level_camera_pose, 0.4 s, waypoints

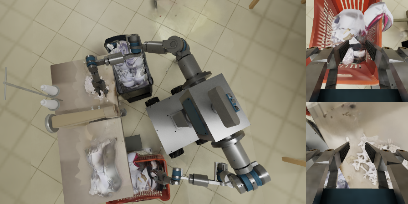R -418 1344 274, -9 95 -29, -97 -2 24, 46. L -10 1499 -393, -47 88 -8, -16 1 99, 46. Base. Camera 1394, 0 99 16, 100 0 0
R396836319491595471403498524046 L498875152453588492484501599046 B500500500

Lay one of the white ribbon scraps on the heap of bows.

R402838311501595470400500494048 L498875152453588492484501599048
